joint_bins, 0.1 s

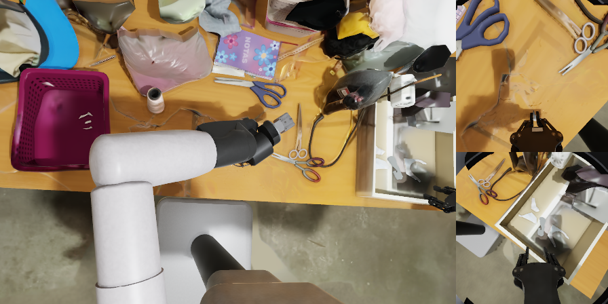R joints 46 106 -73 -75 51 9 60, 291 -605 145, 35 24 -91, 56 -83 0, 39. L joints -88 11 119 -84 -129 54 32, 377 9 8, 0 1 -100, -79 -61 0, 7. Camera 262 210 862, 14 -21 -97, 6 -97 22

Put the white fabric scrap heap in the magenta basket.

128 128 128 128 128 128 128 141 127 128 128 127 127 128 128 0
